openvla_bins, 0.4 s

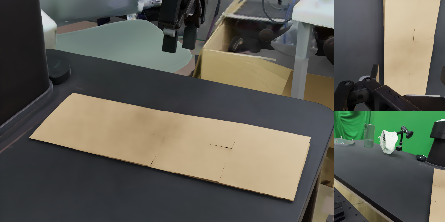R 20 -100 904, -14 96 24, -37 17 -91, 83. Camera 510, 0 -86 -51

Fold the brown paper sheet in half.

128 128 128 128 128 126 254
